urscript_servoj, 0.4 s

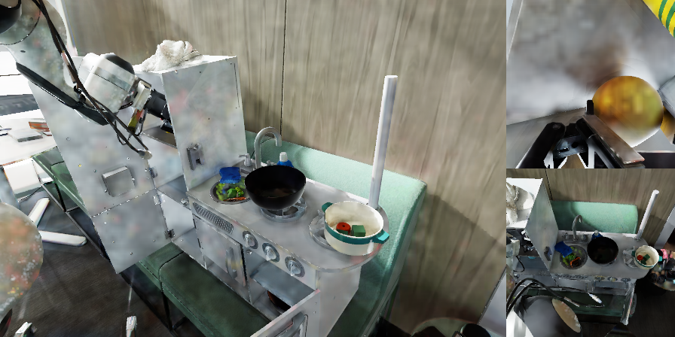R joints 28 36 -34 -91 -46 130 144, 752 -145 613, 26 -78 -56, 82 -13 56, 64. Camera -162 -318 880, 90 -2 -43, -3 -100 0
servoj([0.4941, 0.6327, -0.5942, -1.5885, -0.8003, 2.2671, 2.5184])
rq_move(75)

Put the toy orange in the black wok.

servoj([0.5121, 0.6133, -0.5897, -1.5952, -0.8013, 2.2405, 2.5182])
rq_move(188)
